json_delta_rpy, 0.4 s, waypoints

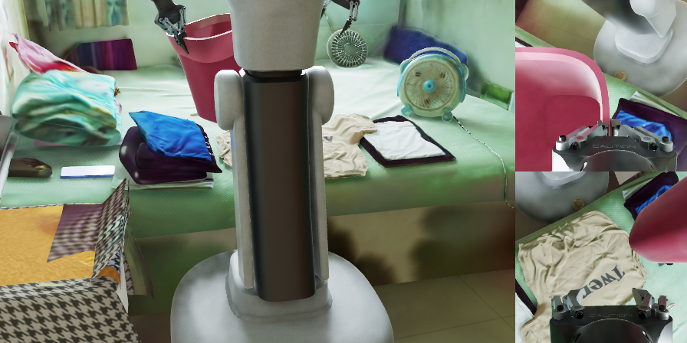R 337 -235 863, 16 37 -92, 42 82 40, 72. L 279 187 830, -8 -39 -92, -51 81 -30, 4. Camera -1239 250 1149, 90 -15 -42, -17 -99 0

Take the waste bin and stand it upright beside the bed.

{"right": {"position": {"x": 2.4, "y": 36.7, "z": -2.0}, "rotation": {"roll": -14.1, "pitch": -2.2, "yaw": 19.2}}, "left": {"position": {"x": 43.1, "y": -104.8, "z": -21.6}, "rotation": {"roll": 6.0, "pitch": 2.1, "yaw": -21.9}, "grip": 0.00}}
